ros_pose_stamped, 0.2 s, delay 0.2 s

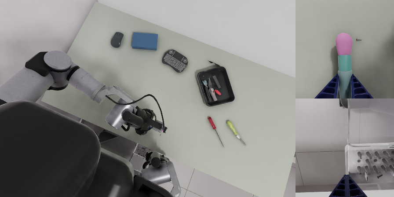R 58 -245 -41, 0 0 -100, 0 100 0, 2. L 189 -158 36, -4 -49 -87, -100 0 4, 18. Camera 185 -142 885, 15 7 -99, 39 -92 0
right_pose: {position: {x: 0.0583, y: -0.2449, z: -0.0411}, orientation: {x: -0.002, y: 1.000, z: 0.000, w: 0.000}}
right_gripper: {position: 0.0018}
left_pose: {position: {x: 0.1888, y: -0.1582, z: 0.0361}, orientation: {x: 0.686, y: -0.681, z: 0.167, w: 0.194}}
left_gripper: {position: 0.0181}

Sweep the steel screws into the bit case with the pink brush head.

right_pose: {position: {x: 0.0585, y: -0.2686, z: -0.0412}, orientation: {x: -0.001, y: 1.000, z: -0.001, w: 0.000}}
right_gripper: {position: 0.0000}
left_pose: {position: {x: 0.1860, y: -0.1768, z: 0.0147}, orientation: {x: 0.686, y: -0.682, z: 0.178, w: 0.179}}
left_gripper: {position: 0.0000}
